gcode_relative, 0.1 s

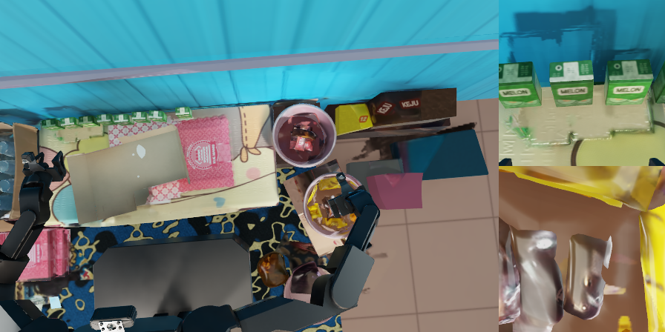R 301 -667 69, 1 2 -100, 33 -94 -2, 92. L 534 324 201, 82 0 -57, -1 -100 -1, 59. Camera 342 -328 1377, 9 0 -100, -8 -100 -1

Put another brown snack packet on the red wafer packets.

T1 G91 G1 X-0.2 Y-1.3 Z-1.9 A0.0 B0.0 C0.0 S91.1
T2 G91 G1 X0.0 Y0.0 Z0.0 A0.0 B0.0 C0.0 S59.9
